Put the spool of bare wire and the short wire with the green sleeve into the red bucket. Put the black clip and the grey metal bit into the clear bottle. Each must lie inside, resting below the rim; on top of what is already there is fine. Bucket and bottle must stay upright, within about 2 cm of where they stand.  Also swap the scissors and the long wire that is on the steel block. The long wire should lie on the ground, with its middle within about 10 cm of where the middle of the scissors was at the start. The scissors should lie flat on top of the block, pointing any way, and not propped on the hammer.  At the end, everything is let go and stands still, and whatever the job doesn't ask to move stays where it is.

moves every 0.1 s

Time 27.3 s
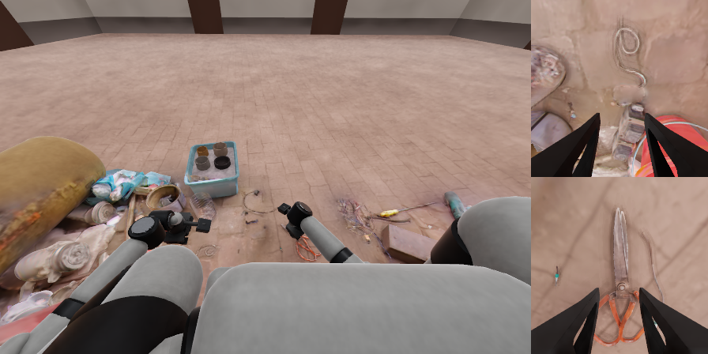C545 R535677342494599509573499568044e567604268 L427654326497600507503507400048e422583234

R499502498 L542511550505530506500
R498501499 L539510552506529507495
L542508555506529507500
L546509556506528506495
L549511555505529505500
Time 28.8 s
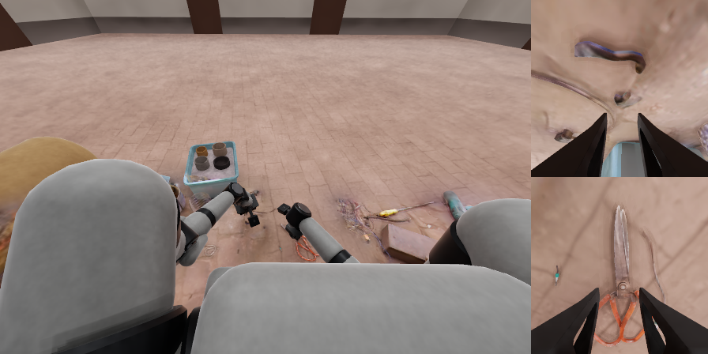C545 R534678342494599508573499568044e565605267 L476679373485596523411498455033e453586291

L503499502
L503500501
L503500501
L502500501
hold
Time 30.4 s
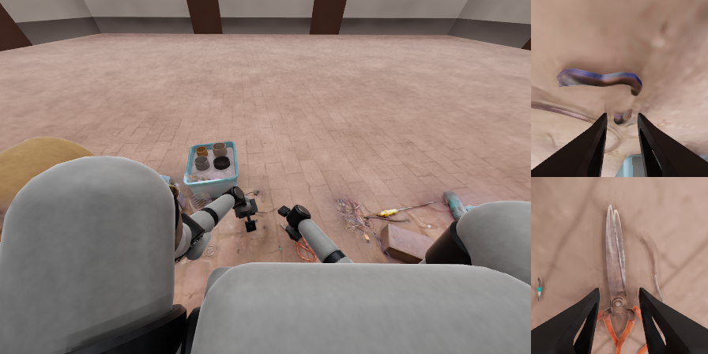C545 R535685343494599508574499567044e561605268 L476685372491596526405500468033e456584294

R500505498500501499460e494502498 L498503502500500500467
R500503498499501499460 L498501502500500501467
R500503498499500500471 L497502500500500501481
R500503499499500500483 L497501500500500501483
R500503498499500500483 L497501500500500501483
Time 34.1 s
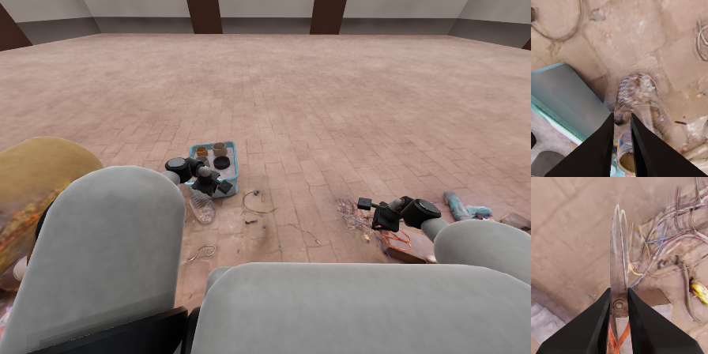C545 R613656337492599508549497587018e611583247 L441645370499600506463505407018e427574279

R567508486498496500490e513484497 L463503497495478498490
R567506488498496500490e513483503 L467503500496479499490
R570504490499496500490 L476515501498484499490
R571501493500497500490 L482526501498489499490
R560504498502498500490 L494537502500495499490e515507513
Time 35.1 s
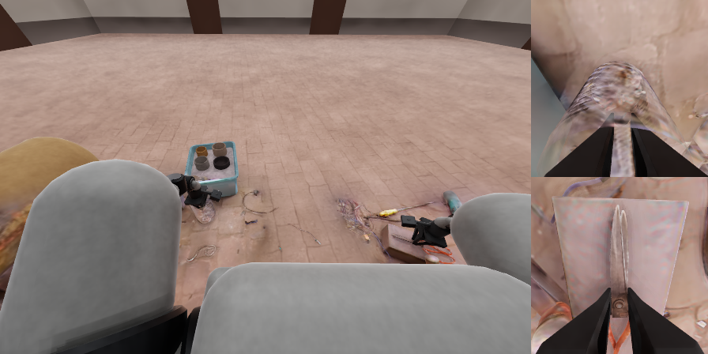C545 R655670330491600503540501592018e613577263 L428666367500600498490498401017e435577286

R501504505502501500516 L498502506501499501514
R501502501501501500516 L497499505501499501506
R500502499500501500515 L498498505
R500502499 L497499503
R500502499 L497499503
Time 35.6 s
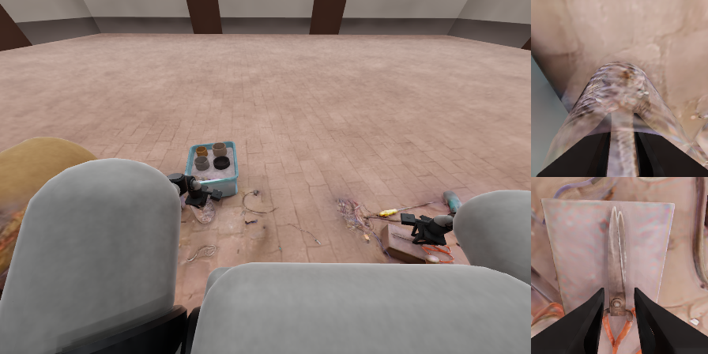C545 R655670332491600505540499592033e612577265 L428666368500600498490498401024e435577287

R501503498 L497499503
R500503498 L498499503
R501503497 L499500502
R500502499
hold
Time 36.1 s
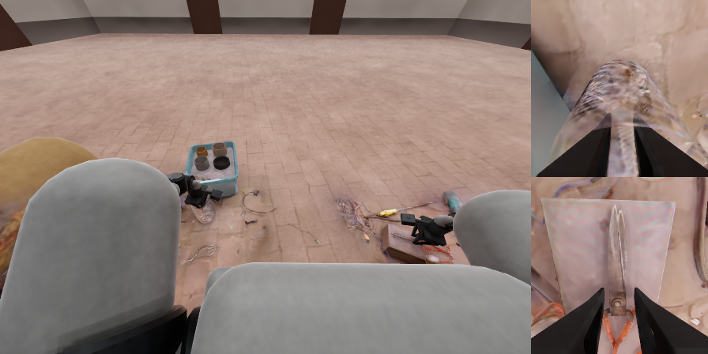C545 R655670332491600505540499592033e613577264 L428666369500600499490499400024e435577286

hold
R500489499 L500487500
R500477499 L500475500
R501458499500499500516 L504456499
R504446499500499499516 L503449495
R503454498499499499531 L523463490499497500500
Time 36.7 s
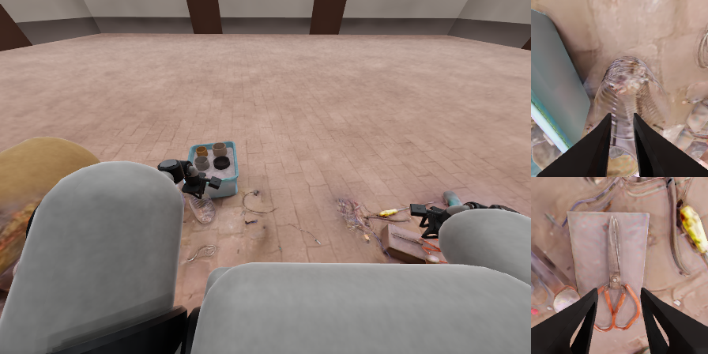C545 R655655333491599507541497591047e618573255 L430649371500600501491501400024e428573282

R500471494497499500523 L542483485498495500500
R496492493497499501513 L560510479496495499505e502506496
R495502495 L567523479497494499505e511512502
R497502498 L562528487499493499508
R497501500 L560530493501493499506
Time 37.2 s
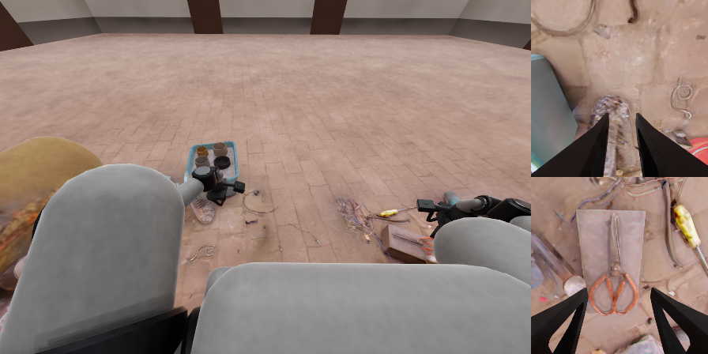C545 R657647332492599506540498591069e620570251 L456651364498600500504500400030e432578281

R497501500 L560538492501492499507
R497501500 L559546487499492498505
R497501500 L553550486498493498506e540525507
R497501500 L549549489499493499500e542522508
L533540493500496499500
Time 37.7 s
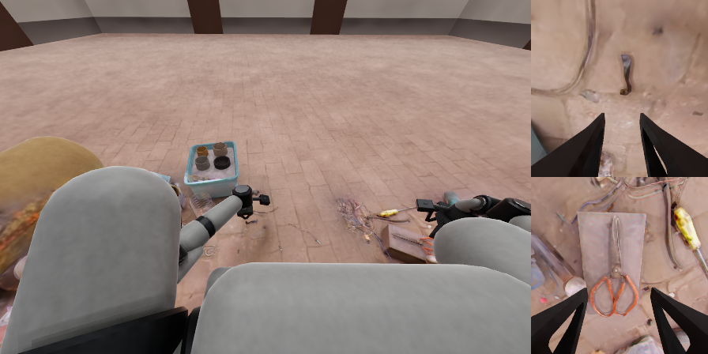C545 R656647332491599506540499592069e620570251 L481673361499600500517501402038e449589284

L521532495
L508518497
L500508498
L501503498
L501501499
L501501499
L501502498
L500502498
L501502498
L501502499
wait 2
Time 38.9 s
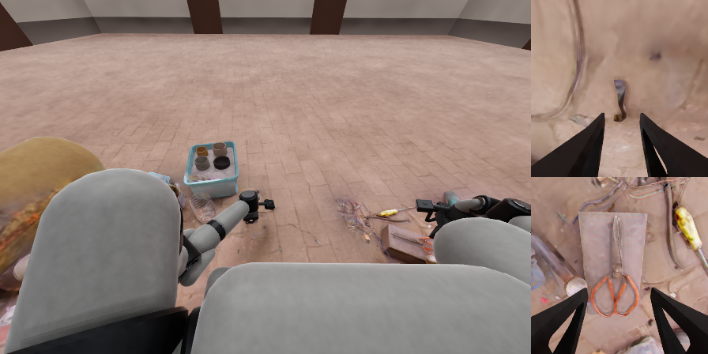C545 R655647332491599505540499592069e620570251 L484679360500600500518500402038e455592285

L501506501499499500500
L503512503
L501514503
L504512503
L502509502
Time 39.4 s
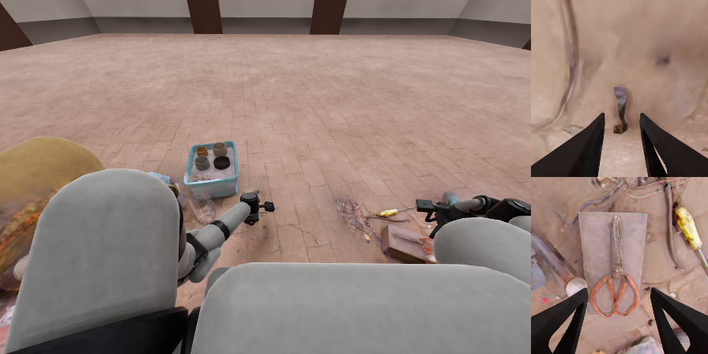C545 R655647332491599505540499592069e620570251 L484684360500600499518499402038e459592286

L500507501
L500504501
L500504501
L500503501500499501462
L500502500500499501462
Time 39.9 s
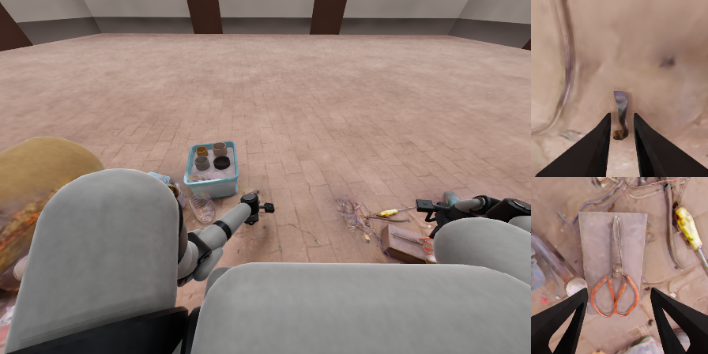C545 R655647332491599505540499592069e620570251 L484686360499600499518499402020e460592287

L500500501500500500476
L499500501500500500485
L499500501500499500485
L500500501500499500485
L500494501
L500489500
L502479500
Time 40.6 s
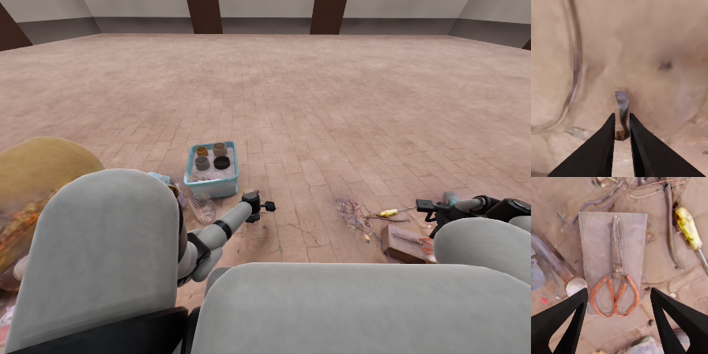C545 R655647332491599505540499592069e620570251 L486683360500600500519500402015e459592286

L500474498
L497474500
L497477501
L499488499
L500497498
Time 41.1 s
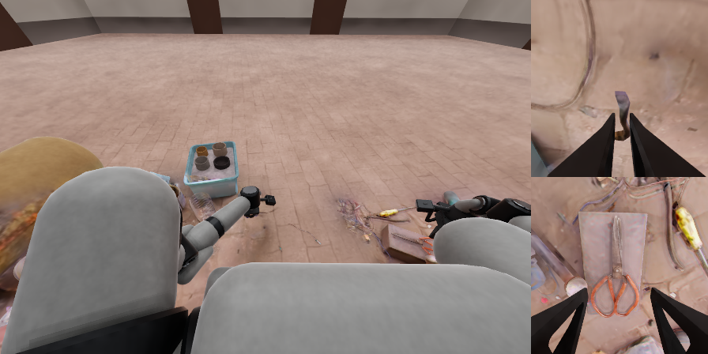C545 R655647332491599505540499592069e620570251 L485673361499600501519501402015e453590286

L500501497
L501501497
L501501497
L501501498
hold
hold
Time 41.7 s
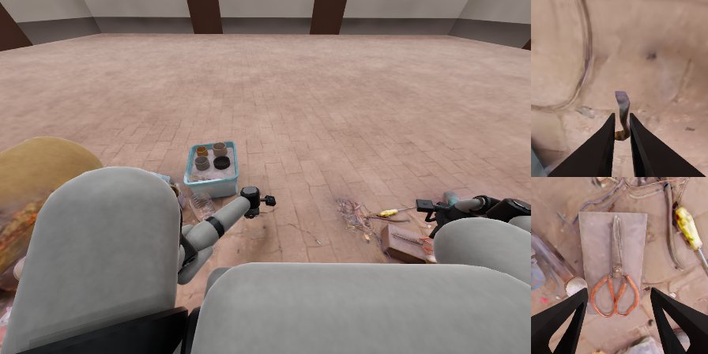C545 R655647332491599505540499592069e620570251 L485673360500600500519500402015e452590285

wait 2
L491491501
L483481502
L468465507501501501490
L459455508
L450450510
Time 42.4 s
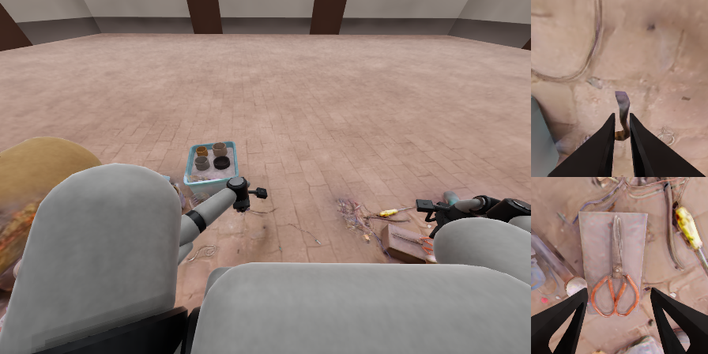C545 R655647332491599505540499592069e620570251 L474658362501600499518499402015e441583284

L448451510501501501490
L444460509e464466496
L441467508e468465496
L434478511
L430487513
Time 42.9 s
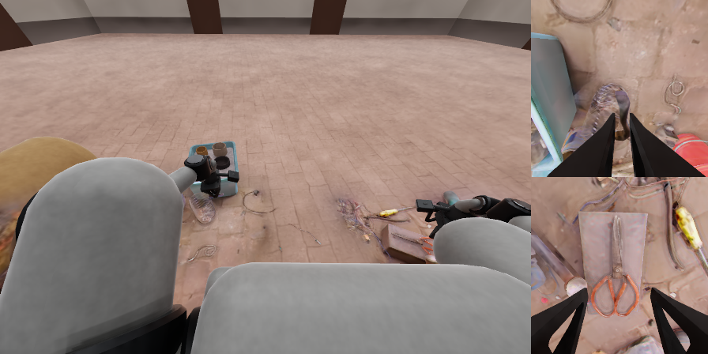C545 R655647332491599505540499592069e620570251 L446641367501600499517499401015e427570282

L438505508501501501490
L448515505
L471538502e509508507
L490556501e520519512
L506557500
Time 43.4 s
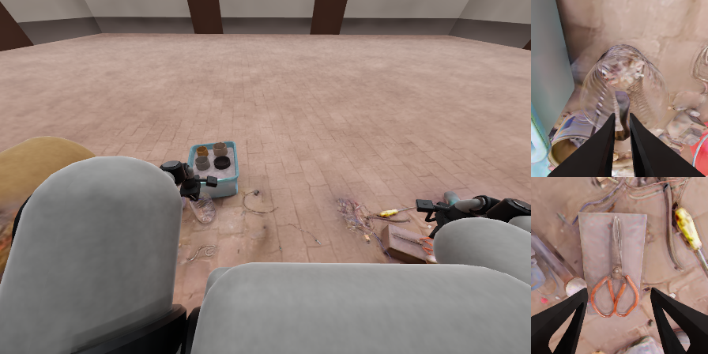C545 R655647332491599505540499592069e620570251 L425654368499600499517499401015e428570284

L509548501
L505530503
L502518502
L502507504501500500514
L500502504501500500506
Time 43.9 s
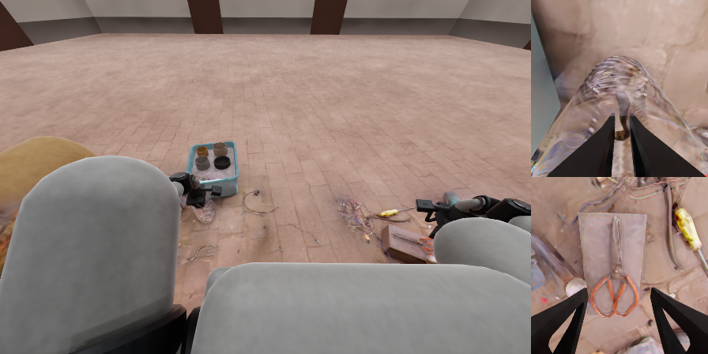C545 R655647332491599505540499592069e620570251 L427666368500600498517498401019e434575287

L500501503
L499501501
L499502501
hold
hold
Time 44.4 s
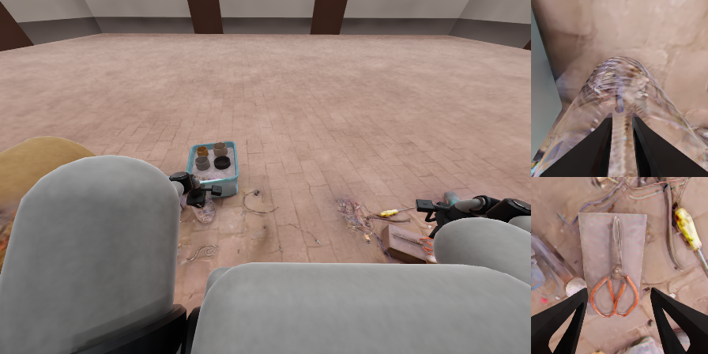C545 R655647332491599505540499592069e620570251 L427666368500600498516498401021e435575287

hold
hold
hold
L499488500
L500476500
L504457498
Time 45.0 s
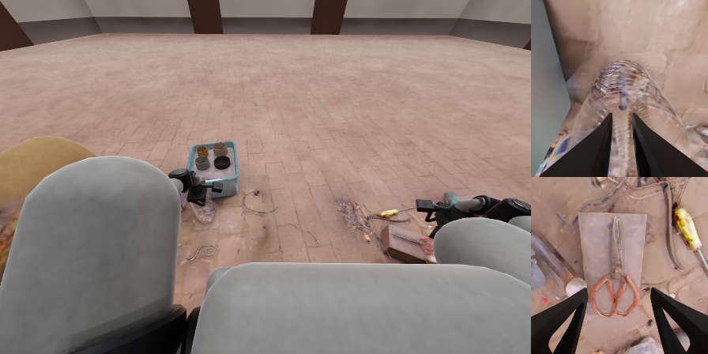C545 R655647332491599505540499592069e620570251 L429659370501600500516500401021e432573286

L502449494499501501500
L519461486499505501500
L534478478498507500500
L552499469497510499500
L559514465497511499500
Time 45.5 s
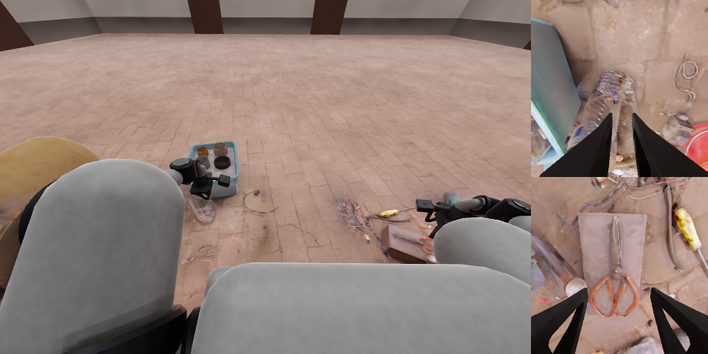C545 R655647332491599505540499592069e620570251 L443644363499600501504501400021e423567279

L559521465497512500500
L557521469499513500500
L557521474500513500505
L560523473500514499505
L560525472499514499506
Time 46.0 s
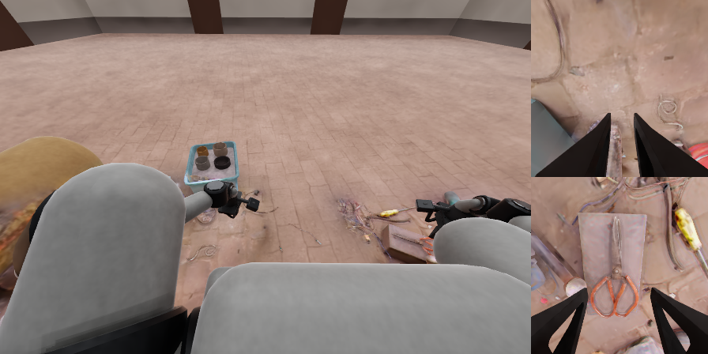C545 R655647332491599505540499592069e620570251 L471655349498600500480500402025e427573278

L560524473499514499500
L560524474500513499500
L559524474500513499500
L557526472499513499505
L558525472499513499505
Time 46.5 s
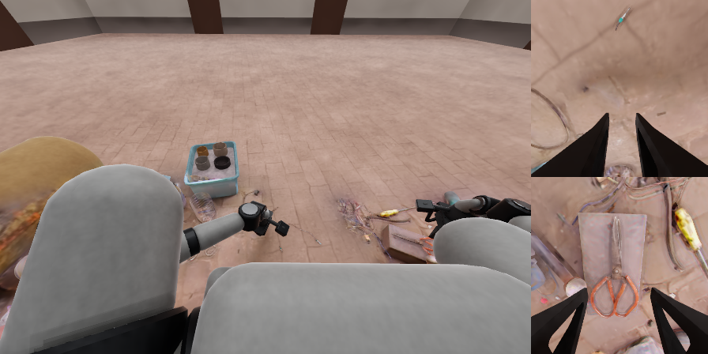C545 R655647332491599505540499592069e620570251 L499667336498600501457500410029e438583279

L557527474499513499505
L555529475499513499500e534519506
L536529483499508499500e527514504
L519526491500504499500
L506515499
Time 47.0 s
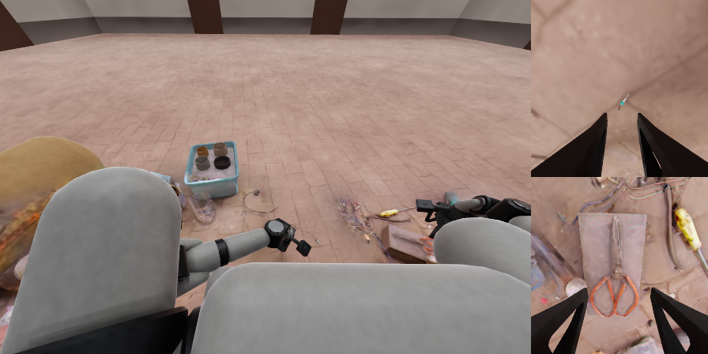C545 R655647332491599505540499592069e620570251 L518679329500600501444501417032e451591281

L500506499
L501501498
L501502498
L501502498
L500502498
L499502498
L500501498
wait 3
L501502499499504501500
L501503499499508501500
L501507500499510501500
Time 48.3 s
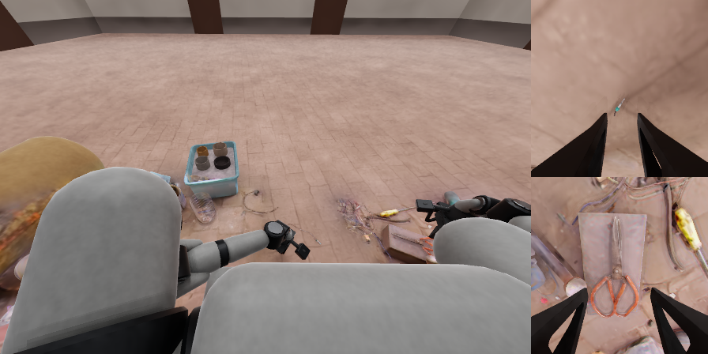C545 R655647332491599505540499592069e620570251 L517681327499600499439499421032e452591281

L501507502500509500500
L501509503501505500500
L501509504
L501508502
L502506502
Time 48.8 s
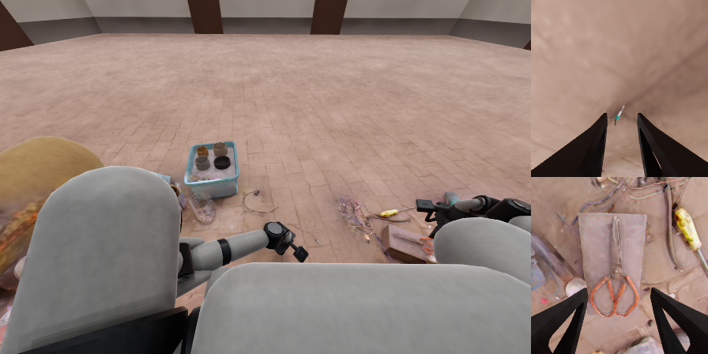C545 R655647332491599505540499592069e620570251 L517685327498600499434498425032e453591282

L501505502
L501505501
L501503501500500500467
L500503501500500500467
L499503500500500500480
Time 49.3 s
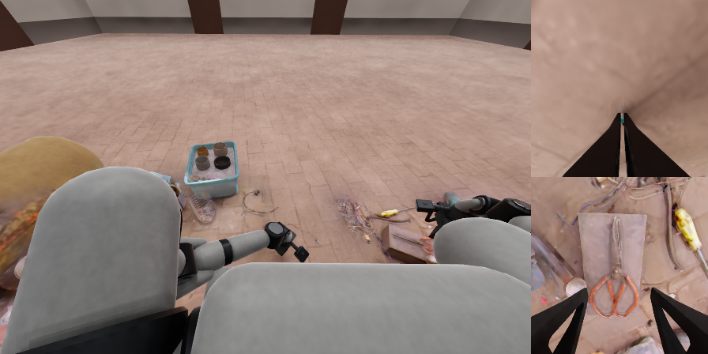C545 R655647332491599505540499592069e620570251 L518686328499600500434499425004e454591282

L499502500
L499502500
hold
L500496500
L500490500
L501479500
L500472499
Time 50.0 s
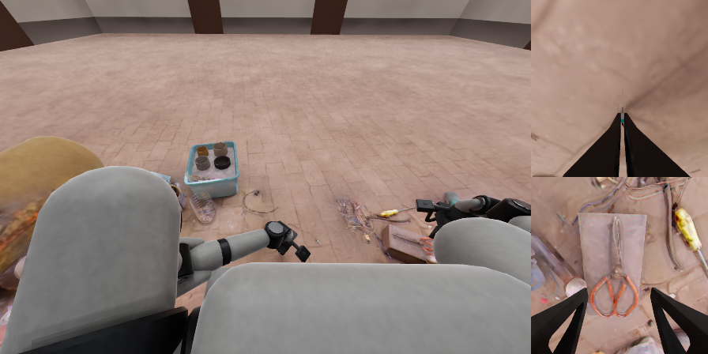C545 R655647332491599505540499592069e620570251 L519681327500600500433500425003e453590282

L498472502
L497476502
L497487500
L499494499
L499499499
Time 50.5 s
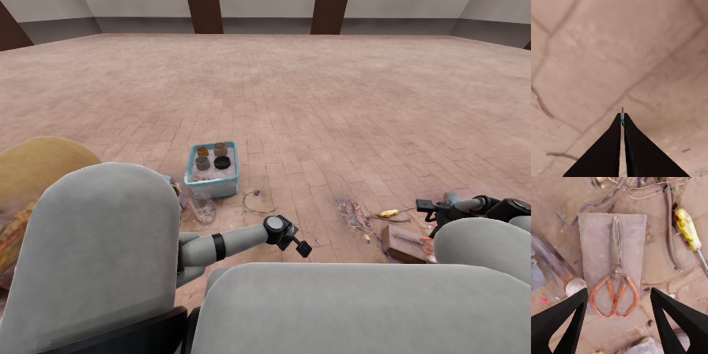C545 R655647332491599505540499592069e620570251 L519674328500600501433501425003e449588283

L499499499
hold
hold
hold
hold
hold
